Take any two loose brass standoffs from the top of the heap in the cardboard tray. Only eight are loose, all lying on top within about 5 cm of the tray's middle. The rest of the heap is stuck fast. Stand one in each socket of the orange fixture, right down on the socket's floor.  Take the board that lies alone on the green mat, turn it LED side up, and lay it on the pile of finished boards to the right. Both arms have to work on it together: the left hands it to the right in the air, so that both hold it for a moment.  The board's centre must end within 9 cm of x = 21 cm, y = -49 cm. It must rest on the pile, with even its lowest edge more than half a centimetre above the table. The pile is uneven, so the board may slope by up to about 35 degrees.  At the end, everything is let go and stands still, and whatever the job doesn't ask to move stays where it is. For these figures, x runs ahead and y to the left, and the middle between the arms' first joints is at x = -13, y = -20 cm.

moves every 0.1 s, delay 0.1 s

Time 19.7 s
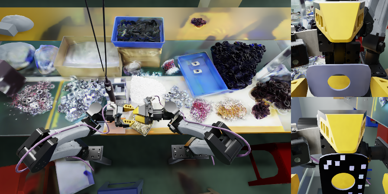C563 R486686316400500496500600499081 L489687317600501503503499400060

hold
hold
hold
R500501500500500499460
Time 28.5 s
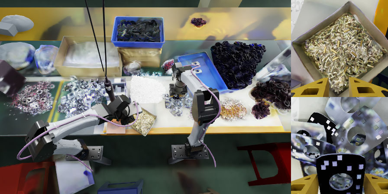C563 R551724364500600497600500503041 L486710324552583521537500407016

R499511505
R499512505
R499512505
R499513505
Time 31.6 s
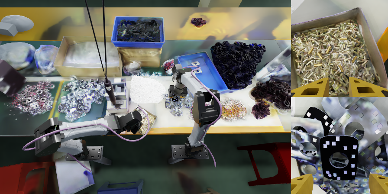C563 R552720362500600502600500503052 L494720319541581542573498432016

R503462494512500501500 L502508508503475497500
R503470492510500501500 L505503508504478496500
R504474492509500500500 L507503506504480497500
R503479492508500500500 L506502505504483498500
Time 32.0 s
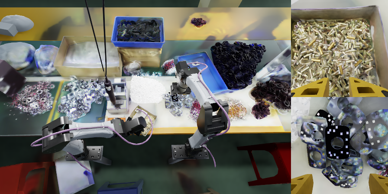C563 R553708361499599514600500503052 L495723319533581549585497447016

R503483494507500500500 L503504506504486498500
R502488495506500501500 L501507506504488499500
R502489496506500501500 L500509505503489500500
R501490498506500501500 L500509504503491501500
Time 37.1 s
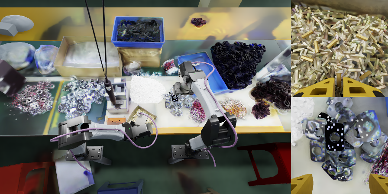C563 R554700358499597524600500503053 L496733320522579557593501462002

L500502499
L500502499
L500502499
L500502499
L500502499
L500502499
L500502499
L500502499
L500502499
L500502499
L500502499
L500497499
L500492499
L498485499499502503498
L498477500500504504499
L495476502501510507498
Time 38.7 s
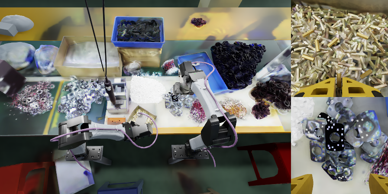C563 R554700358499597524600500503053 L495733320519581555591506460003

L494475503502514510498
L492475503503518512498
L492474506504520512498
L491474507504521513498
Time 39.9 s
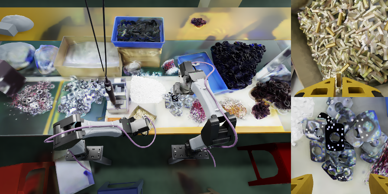C563 R554700358499597524600500503053 L484729321505586551539545420003

L490475508505522514498
L489475508505522514498
L488475509506521514498
L488476510505521514498
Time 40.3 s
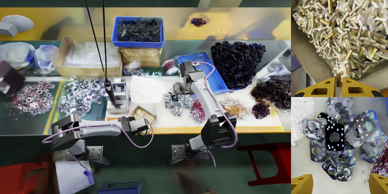C563 R554700358499597524600500503053 L481728321502586550512550414003

L487477511505521514498
L486479511504522514498
L486480511503522514498
L485483510502522515498
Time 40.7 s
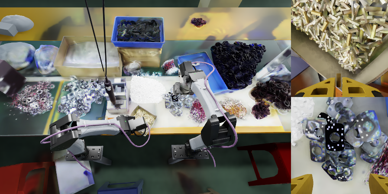C563 R554700358499597524600500503053 L478727323499587550488550414003

L483486509501522516498
L483487508500523516499
L482488507499523516498
L482489506499523515498
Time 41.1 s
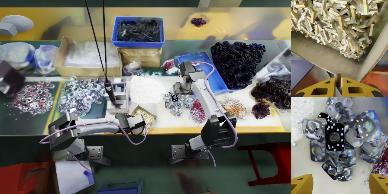C563 R554700358499597524600500503053 L474727325494587549458542420003

L481490505498523516498
L480491504498523516498
L479493503497523517498
L479494502497523517498
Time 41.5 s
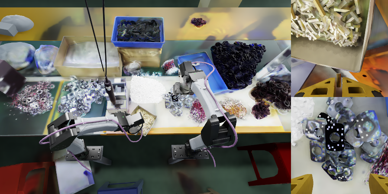C563 R554700358499597524600500503053 L470727326490587548435531430003

L478493502497523517498
L478493503497523517498
L477493503498523518498
L478493504498522517498
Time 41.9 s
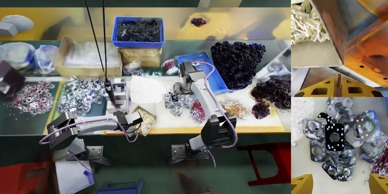C563 R554700358499597524600500503053 L467728327487588546419518443003

L478494504499522517498
L480496504499517514498
L483498503500513511498
L486498503501509507498
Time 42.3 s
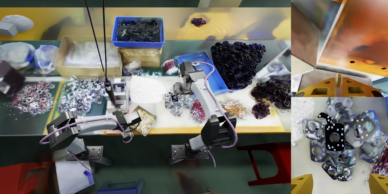C563 R554700358499597524600500503053 L464730327483587546409504459003

L488498503502506505498
L491499504502503502498
L495500506503501500498
L496501506503500499498
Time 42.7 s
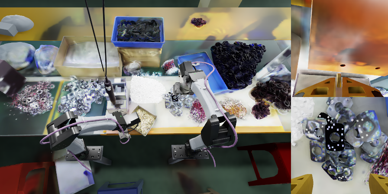C563 R554700358499597524600500503053 L462732326481587545407499464003

L496500505503500499498
L495499505503499500498
L495498505
L495498505
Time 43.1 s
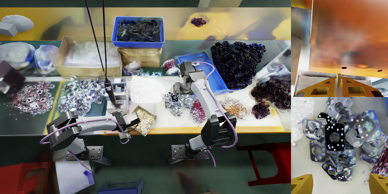C563 R554700358499597524600500503053 L462732326482587546407499464003

L495497505
L496497505
L496497504
L497497502
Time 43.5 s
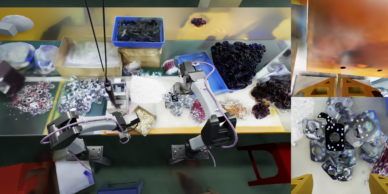C563 R554700358499597524600500503053 L461733327480586547407499463003

L499497501
L500497501
L501496501
L501496501
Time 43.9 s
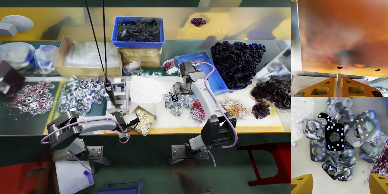C563 R554700358499597524600500503053 L461732327480586547407499463003

L501497500
hold
hold
hold
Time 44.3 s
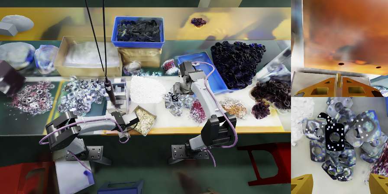C563 R554700358499597524600500503053 L461732328481586548407500463003

hold
L500501497
L499503494
L499503494
L500502496
L502501498
L503501498
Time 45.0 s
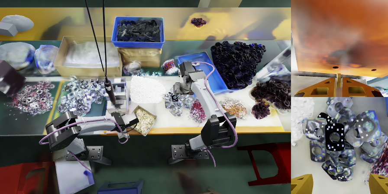C563 R554700358499597524600500503053 L460733327480586547407499463003

L503502498
L503502498
L502502498
L502502498
L502503498
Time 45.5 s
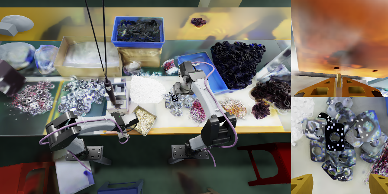C563 R554700358499597524600500503053 L460733327480586547407499463003

L502503498
L502503498
L501503498
L501503498
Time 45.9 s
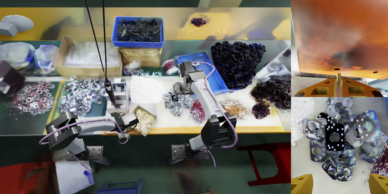C563 R554700358499597524600500503053 L460733327481586548407500463003

L501504498
L501504498
L501504499
L500504499
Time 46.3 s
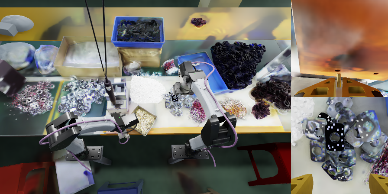C563 R554700358499597524600500503053 L460733327482586548407501463003

L500505499
L500506499
L500505499
L500505499
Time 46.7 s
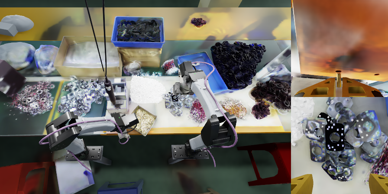C563 R554700358499597524600500503053 L460733327482586548407501463003

L499505499
L499505498
L499505498
L499504499
L499504499
L499503499
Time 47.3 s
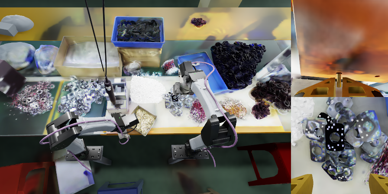C563 R554700358499597524600500503053 L460734327481586548407500463003

hold
hold
hold
L500500500500501500514
L500500500500501500513
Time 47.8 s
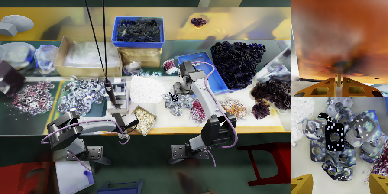C563 R554700358499597524600500503053 L460735326480586547407499463009

L500500500500501500510
L504499501
L505499501
L504499501
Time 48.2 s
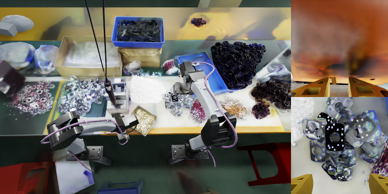C563 R554700358499597524600500503053 L459735326480586547407498463014

L504495501
L504492501
L504486501500500498500
L506480501500499497500
L510476500498496494500
L514474499496493490500
L520475497493488485500
L517480493489484484500
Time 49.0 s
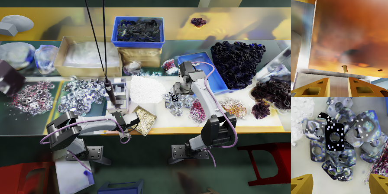C563 R554700358499597524600500503053 L466730327486588546409507459014

L515485489486481484500
L513487489485479483500
L513488489484479483500
L514489489484479483500
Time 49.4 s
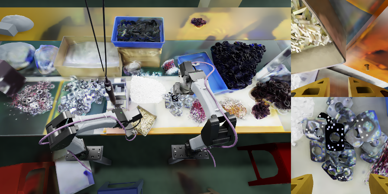C563 R554700358499597524600500503053 L472727326496593536419518444014

L515488489484479483500
L517488489483478482500
L517488489483478482500
L519488489483478482500
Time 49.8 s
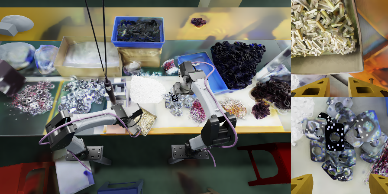C563 R554700358499597524600500503053 L477725325506596526433524430014

L520490489483479481500
L523490491484479480500
L525492493484478479500
L529492495485478478500
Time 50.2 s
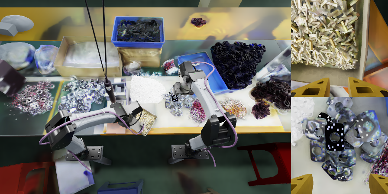C563 R554700358499597524600500503053 L483724322518597515453522415014

L530494495485478477500
L529496495485478477500
L527498494485478477500
L528497495485478477500
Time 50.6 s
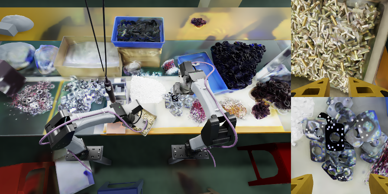C563 R554700358499597524600500503053 L489725320531594511472520406014

L530494496485479476500
L532491497486479475500
L532491498486479475500
L531490498487480475500
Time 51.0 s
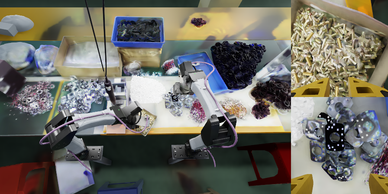C563 R554700358499597524600500503053 L495728319547588509497512401014

L527488499490486480500
L523491500492489483500
L520493499494493485500
L516499497494494488500
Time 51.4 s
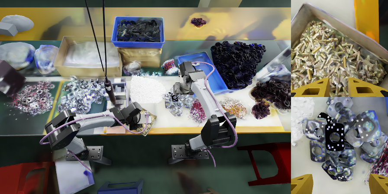C563 R554700358499597524600500503053 L499727320556582511510507401014

L514500496495496490500
L513501497496498492500
L511503497496499493500
L509505497497500494500
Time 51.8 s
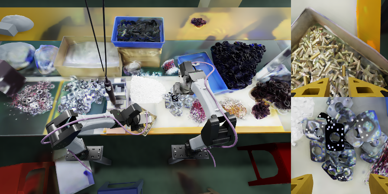C563 R554700358499597524600500503053 L501729320559580512514505401014

L507504497497501495500
L507500497497501495500
L507497497497501495500
L507496497497501495500
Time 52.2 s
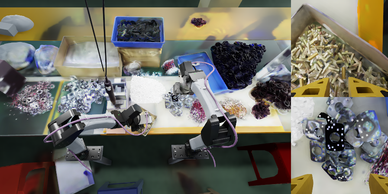C563 R554700358499597524600500503053 L501731320559580512514504401014

L506497497497501496500
L506497497497501496500
L504498497498501497500
L503499499
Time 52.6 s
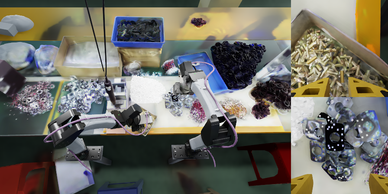C563 R554700358499597524600500503053 L503730319562578510514502401014

hold
hold
hold
hold
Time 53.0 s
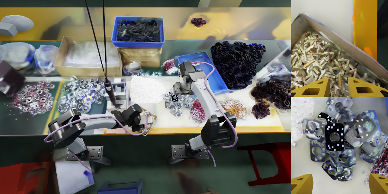C563 R554700358499597524600500503053 L503730319562578509513501401014

L499503501
L498506500499500502500
L498507500
L498508500
L499507500499500502500
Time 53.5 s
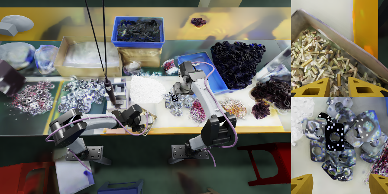C563 R554700358499597524600500503053 L503732318561579508513500401014

L499507500
L499507500499500502500
L500504500
L499504500
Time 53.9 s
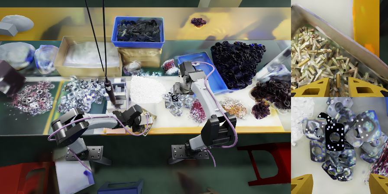C563 R554700358499597524600500503053 L503733318561579508513500401014

L498504500
L498504500
L498504499
L498504500
L497504500
L497504500
L498504499
L498504499
L497500500
L496496500500499501500
L495497500
L495497499
L495499499
L495500499
L495501499
L495502499500499502500
L495502499
L495502499
L495502499
L495502500
L495502500
L495502500
L495502499
L495502499
L495502499
L495502499
L496502499
L497501499
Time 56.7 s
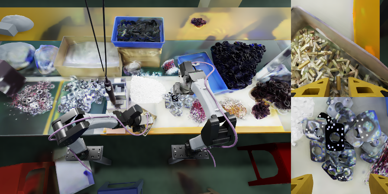C563 R554700358499597524600500503053 L503733319561578508513500401014

L497501500
L497501500
L498501500
hold
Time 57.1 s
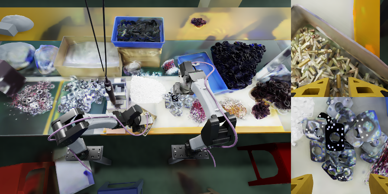C563 R554700358499597524600500503053 L503733319561579508513500401014

L499501499499500501486
L499501499499500501486
L500501498
L500501498
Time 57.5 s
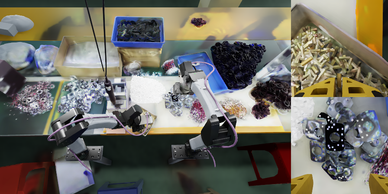C563 R554700358499597524600500503053 L503733319561579510514501401003

L500501498
L500501498
L500501497
L500501498
L500501498
L500501498
L500501497
L500501498
L500501498
L500501498
L500496497
L500491498
L497484498500503502498
L496477499501504503498
L492475502505509505498
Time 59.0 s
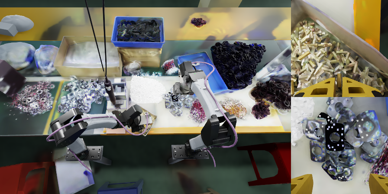C563 R554700358499597524600500503053 L500733317556583507514498401003

L491473507509513506498
L490473512513517506498
L488474515515520507498
L487474516517521507498
